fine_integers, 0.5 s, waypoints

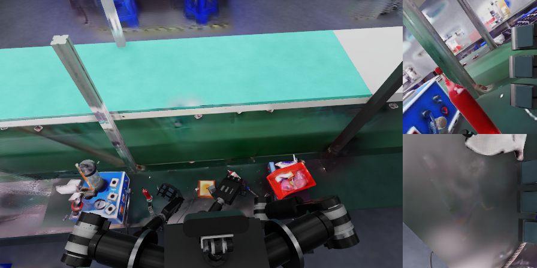R 300 -135 32, -26 -15 -95, -28 96 -8, 61, tips -112 -59 135, -120 -126 137, -98 -148 136, -73 -165 128. L 293 270 89, 63 78 -1, 78 -63 0, 56, tips -111 61 134, -117 124 136, -93 143 134, -69 162 127. Camera -154 39 1380, 55 -3 -84, -8 -100 -1
29987,-13494,3230,3821,-28305,1724,6126,-11214,-5922,13479,-12042,-12617,13665,-9761,-14764,13615,-7266,-16528,12850,29283,27049,8895,-17006,-8165,-16799,5556,-11085,6093,13413,-11745,12405,13587,-9299,14308,13442,-6915,16175,12716

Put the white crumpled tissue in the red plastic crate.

29480,-13460,1597,3833,-28198,1709,6055,-11209,-5961,13454,-12090,-12596,13198,-9755,-14755,13606,-7260,-16518,12842,29327,27143,8822,-17075,-8162,-16813,5524,-11079,6187,13349,-11738,12401,13612,-9293,14298,13430,-6911,16167,12704
